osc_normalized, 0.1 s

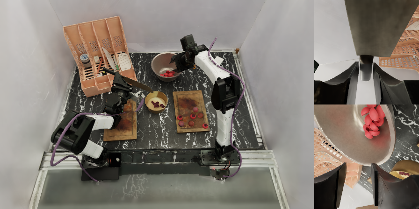R 489 -94 165, 48 21 -85, -78 -34 -52, 42. L 379 208 228, 99 -16 4, 9 30 -95, 22. Camera -203 23 971, 48 -1 -88, -4 -100 -1

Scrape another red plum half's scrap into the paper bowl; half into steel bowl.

[-0.085, -0.038, 0.006, -0.017, 0.031, 0.009, 0.07, 0.000, 0.000, 0.000, 0.000, 0.000, 0.000, 1.00]
